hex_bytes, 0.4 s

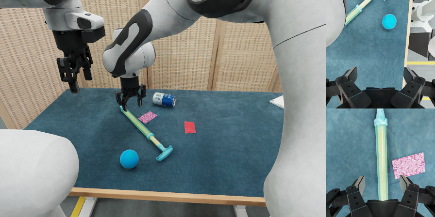R -138 447 699, 0 100 -1, 81 0 58, 62. L -241 240 498, 0 100 -1, -6 -1 -100, 85. Camera 542, 0 55 84, 100 0 0

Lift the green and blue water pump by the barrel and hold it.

81280699D800800800454800800800800800800003
